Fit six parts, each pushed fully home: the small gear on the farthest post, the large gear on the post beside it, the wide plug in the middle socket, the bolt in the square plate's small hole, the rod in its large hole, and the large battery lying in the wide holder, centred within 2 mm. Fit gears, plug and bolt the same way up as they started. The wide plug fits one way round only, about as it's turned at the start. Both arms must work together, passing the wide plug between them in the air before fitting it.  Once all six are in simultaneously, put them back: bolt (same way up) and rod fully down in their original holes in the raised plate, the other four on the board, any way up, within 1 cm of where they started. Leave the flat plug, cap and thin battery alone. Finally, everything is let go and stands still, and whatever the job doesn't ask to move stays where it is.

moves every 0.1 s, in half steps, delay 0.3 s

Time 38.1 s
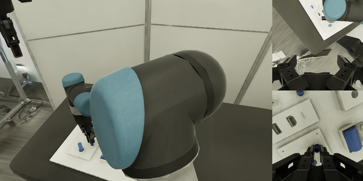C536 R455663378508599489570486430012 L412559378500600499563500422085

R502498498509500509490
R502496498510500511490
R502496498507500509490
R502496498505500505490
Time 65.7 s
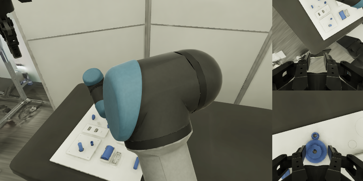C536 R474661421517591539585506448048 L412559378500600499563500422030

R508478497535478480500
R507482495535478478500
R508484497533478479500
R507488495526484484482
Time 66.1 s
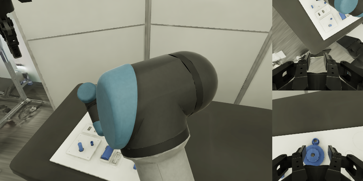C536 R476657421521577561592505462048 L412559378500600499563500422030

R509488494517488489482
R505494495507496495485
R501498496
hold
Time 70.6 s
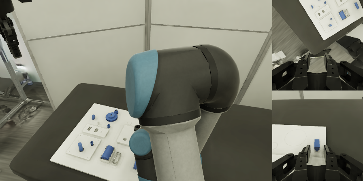C536 R522665398520561576597500475027 L412559378500600499563500422030

R500502498500500500489
R500502498500500500489
hold
R500500498
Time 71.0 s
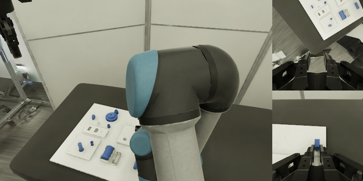C536 R522665398519562576597500475011 L412559378500600499563500422030

R500500498
R500500500
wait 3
R500498498
R500494498
R500490500
R500474512500492500490
R501462522500484500490
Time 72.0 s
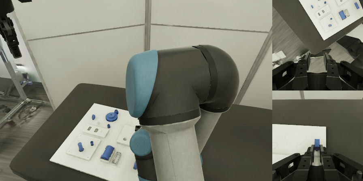C536 R522665398520561576597500475011 L412559378500600499563500422030

R501468520500486500490
R501484508500494500490
R500494500
R500492500
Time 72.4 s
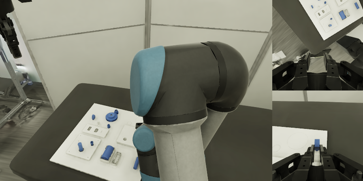C536 R522661401515562577598500481011 L412559378500600499563500422030

R500492502
R500494500
R500496500
hold
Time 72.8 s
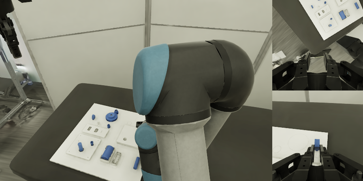C536 R522660401514562577598500482011 L412559378500600499563500422030

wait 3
L503504506
L514510522500496500500
L528522546500492500500
L546536574500486500500
L563550593500484500500
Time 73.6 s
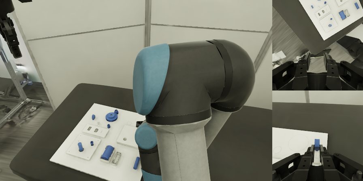C536 R522660401514562577598500482011 L412559378500600499563500422030

L584562608500480500500
L603574615500478500500
L622586620500474500500
L640598618500472500500
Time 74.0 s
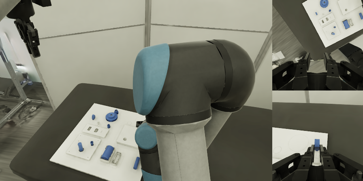C536 R522660401514562577598500482011 L421566392500600500569500428030

L655610611498472500500
L669620599498470500500
L679628585498470500500
L685630568500470500500
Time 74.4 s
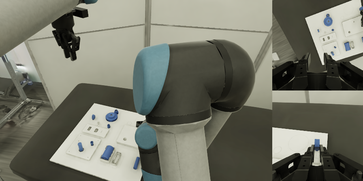C536 R522660401514562577598500482011 L444581413500600500580500440030

L686632550500472500500
L681632532500472500500
L674630515500472500500
L660622503500474500500
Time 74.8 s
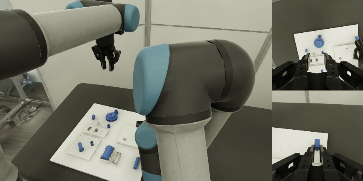C536 R522660401514562577598500482011 L476603429500600500590500456030

L642612492498478500500
L619598485498482500500
L596582483498484500500
L572562485500488500500
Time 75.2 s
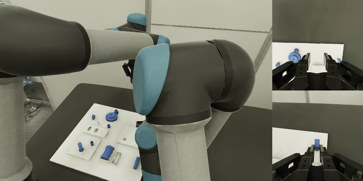C536 R522660401514562577598500482011 L508626432500600500596500472030

L543540489500492500500
L519520493
L504508497
L500506498
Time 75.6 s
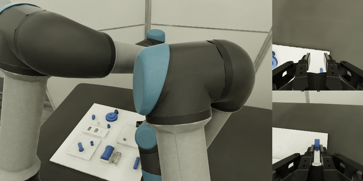C536 R522660401514562577598500482011 L524639429500600500598500481030

L500506498
L500504498
hold
hold
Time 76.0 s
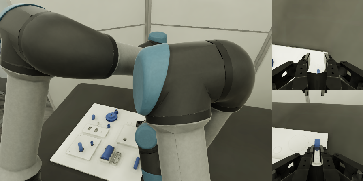C536 R522660401514562577598500482011 L526641429500600500598500482030

hold
R502486526
R507454580
R512420626
R514420613
R509454559
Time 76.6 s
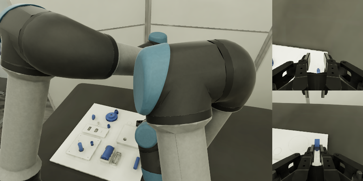C536 R522658404514562577598500482011 L526641429500600500598500482030

R504488515
hold
hold
hold
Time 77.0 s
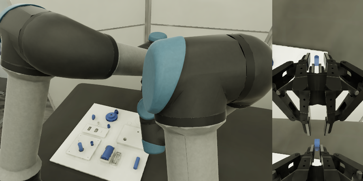C536 R524647420514562577598500482011 L526641429500600500598500482030

L500504498
L499506496504500499500
L497508494
L497504496
L498502498
L500502498
L500502498
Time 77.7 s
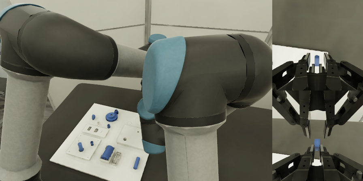C536 R524647420514562577598500482011 L525643428500600501598500482030

L500502498
L500502498
hold
L500502498
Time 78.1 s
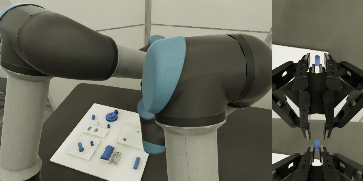C536 R524647420514562577598500482011 L525644427500600501598500482030

L500502500
L500504498
L500504500
L500504498
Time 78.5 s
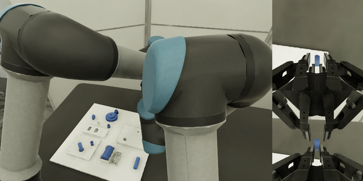C536 R524647420514562577598500482011 L525644427501600502598500482030

hold
L500502500
L500502500
L500504500
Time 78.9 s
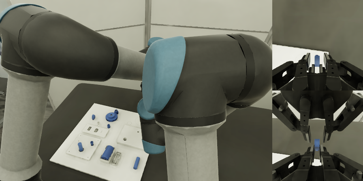C536 R524647420514562577598500482011 L525645427501600502598500482030

hold
hold
L500500500
hold
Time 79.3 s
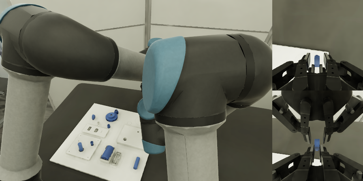C536 R524647420514562577598500482011 L525646427501600502598500482030

hold
L498500500502500500470
L498500500502500500470
L500500500502500500471
L502496500500500500486
L500498500500500500489
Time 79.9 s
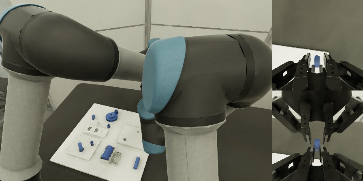C536 R524647420514562577598500482011 L525646427501600502598500482022

L500498500500500500489
L500498500500500500489
hold
hold
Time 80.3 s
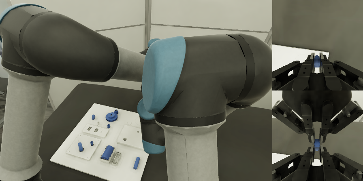C536 R524647420514562577598500482011 L525647427500600502598500482011

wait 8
R502500500500500500519
R502500500500500500519
R502500500500500500519
R500500498500500500509
hold
hold
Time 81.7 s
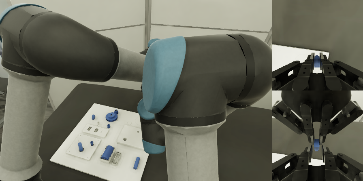C536 R524647420514562577598500482026 L525647426500600502598500482011

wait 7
R499494496
R498488490
R495480483
R495476479
R496482486
R499490494
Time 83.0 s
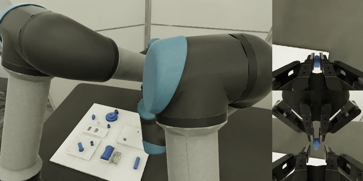C536 R524646419514562577598500482030 L525646426500600502598500482011

hold
hold
hold
hold
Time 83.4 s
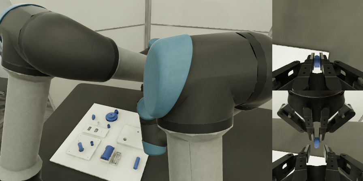C536 R524644417514562577598500482030 L525646426500600502598500482011

R523498492
R580500471
R648502436498500500500
R685498402
R673492380
R634488384502500500500
R580490417
